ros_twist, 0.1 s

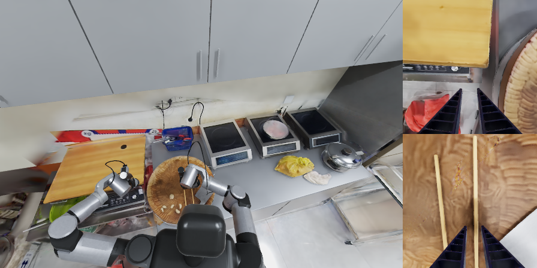R 410 60 149, 23 6 -97, 22 -97 -1, 24. L 384 446 200, 42 15 -90, 34 -94 0, 25. Camera -41 -24 1239, 66 3 -75, 5 -100 1

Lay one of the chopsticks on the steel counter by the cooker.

right_twist: {linear: {x: 0.003, y: 0.002, z: -0.038}, angular: {x: 0.00, y: 0.00, z: 0.00}}
right_gripper: {position: 0.024}
left_twist: {linear: {x: 0.000, y: 0.000, z: 0.000}, angular: {x: 0.00, y: 0.00, z: 0.00}}
left_gripper: {position: 0.024}
